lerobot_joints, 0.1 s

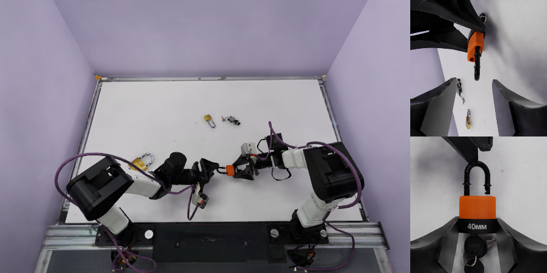R joints 13 97 33 1 -69 -60, 233 -98 44, -6 95 -32, 100 6 -1, 46. L joints -46 92 23 42 34 89, 219 -14 73, 11 -91 -39, -33 34 -88, 44. Camera -156 7 953, 51 1 -86, 0 -100 -2
{"right_j1.pos": 12.8, "right_j2.pos": 97.0, "right_j3.pos": 32.8, "right_j4.pos": 1.3, "right_j5.pos": -69.1, "right_j6.pos": -60.1, "right_grip.pos": 52, "left_j1.pos": -46.1, "left_j2.pos": 92.3, "left_j3.pos": 22.8, "left_j4.pos": 42.1, "left_j5.pos": 33.5, "left_j6.pos": 89.1, "left_grip.pos": 50}

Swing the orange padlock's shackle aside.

{"right_j1.pos": 12.8, "right_j2.pos": 97.0, "right_j3.pos": 32.8, "right_j4.pos": 1.3, "right_j5.pos": -69.1, "right_j6.pos": -60.0, "right_grip.pos": 1, "left_j1.pos": -47.8, "left_j2.pos": 95.7, "left_j3.pos": 24.7, "left_j4.pos": 43.8, "left_j5.pos": 32.8, "left_j6.pos": 88.7, "left_grip.pos": 50}
